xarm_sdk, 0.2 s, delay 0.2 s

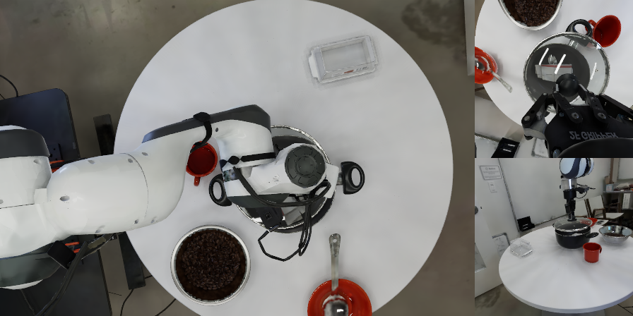R 666 -58 200, -2 -1 -100, -29 96 0, 46. Camera 547 -76 1386, 2 7 -100, 98 -22 1
arm.set_servo_cartesian([666.5, -57.5, 199.6, -180.0, -1.4, -163.0])
arm.set_gripper_position(458)

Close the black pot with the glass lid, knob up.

arm.set_servo_cartesian([682.9, -73.6, 194.5, -180.1, 0.1, -162.7])
arm.set_gripper_position(52)
